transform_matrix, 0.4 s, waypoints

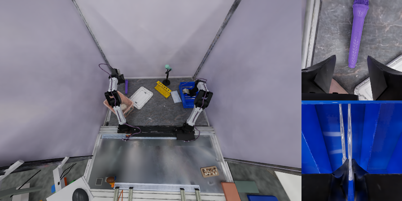R 399 -440 51, 4 21 -98, 100 3 5, 6. L 546 416 151, 61 9 -79, 23 -97 7, 62. Camera -164 12 955, 49 4 -87, 1 -100 -4
right matrix: -0.037 0.998 0.045 0.399 0.977 0.027 0.213 -0.440 0.212 0.052 -0.976 0.051; gripper: 0.006
left matrix: 0.757 0.233 0.610 0.546 0.225 -0.970 0.091 0.416 0.613 0.069 -0.787 0.151; gripper: 0.062

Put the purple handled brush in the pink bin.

right matrix: -0.035 0.999 -0.008 0.386 0.976 0.036 0.213 -0.442 0.213 -0.001 -0.977 0.029; gripper: 0.000
left matrix: 0.744 0.144 0.653 0.585 0.098 -0.990 0.106 0.417 0.661 -0.014 -0.750 0.102
